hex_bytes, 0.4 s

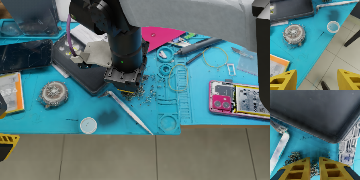R -13 520 285, 3 100 -3, 25 2 97, 7. L -220 443 157, 57 71 42, 58 1 -81, 46. Camera 537, 0 89 46, 100 0 0

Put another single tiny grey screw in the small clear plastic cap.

8047F68087F77F07FAEBE800800800800800800811
